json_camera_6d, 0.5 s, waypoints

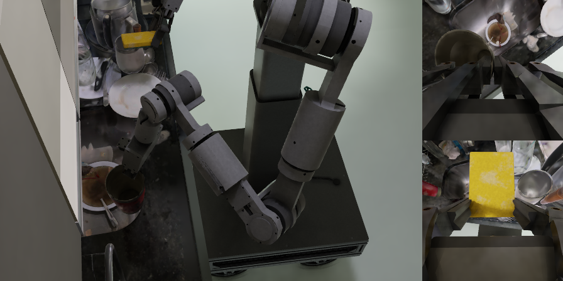R -172 -301 1550, -45 79 42, -24 -55 80, 64. L -186 70 1275, -23 38 89, 45 -77 45, 4. Base. Camera 1429, 0 -59 -81
{"right": {"position": [-0.172, -0.301, 1.550], "rotation": [-0.864, -0.259, -0.433, -0.236, -0.551, 0.800], "gripper": 0.064}, "left": {"position": [-0.186, 0.070, 1.275], "rotation": [-0.860, -0.510, -0.004, 0.455, -0.771, 0.446], "gripper": 0.004}, "base": [0.000, 0.000, 0.000]}

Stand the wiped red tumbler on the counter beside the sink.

{"right": {"position": [-0.179, -0.310, 1.552], "rotation": [-0.877, -0.223, -0.427, -0.230, -0.585, 0.778], "gripper": 0.060}, "left": {"position": [-0.186, 0.098, 1.262], "rotation": [-0.846, -0.530, 0.063, 0.490, -0.724, 0.487], "gripper": 0.000}, "base": [0.000, 0.000, 0.000]}
